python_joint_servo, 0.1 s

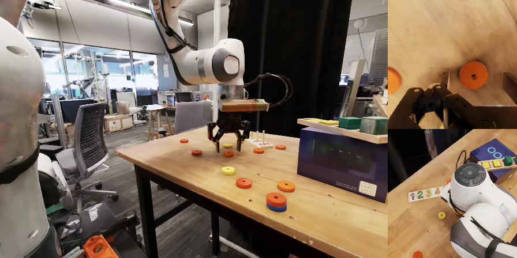R joints 17 16 -8 -125 4 139 -51, 549 93 19, -2 -1 -100, -85 52 2, 66. Camera 62 -304 232, 63 75 -21, 76 -65 -3
arm.servo_j([0.297, 0.278, -0.132, -2.175, 0.061, 2.432, -0.897])
arm.gripper.move(0.066)

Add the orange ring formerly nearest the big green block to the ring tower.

arm.servo_j([0.296, 0.275, -0.132, -2.191, 0.060, 2.465, -0.907])
